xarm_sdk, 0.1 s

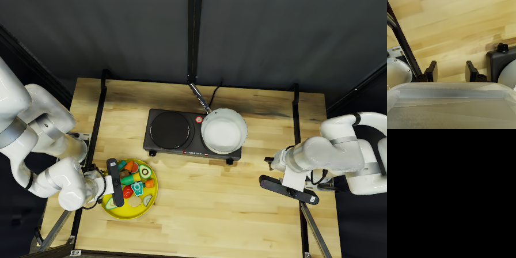R -45 -303 201, 0 0 -100, 26 96 0, 45. L -118 376 53, 27 7 -96, 93 25 28, 61. Camera -204 3 1084, 31 1 -95, 7 -100 1
right.set_servo_cartesian([-45.1, -302.7, 201.2, -180.0, -0.1, 164.7])
right.set_gripper_position(435)
left.set_servo_cartesian([-118.1, 375.6, 53.5, 163.6, 0.2, 105.3])
left.set_gripper_position(581)

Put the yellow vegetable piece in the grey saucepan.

right.set_servo_cartesian([-45.2, -302.5, 201.4, -180.0, -0.1, 164.8])
right.set_gripper_position(438)
left.set_servo_cartesian([-115.5, 376.1, 40.7, 162.7, 0.1, 104.9])
left.set_gripper_position(569)
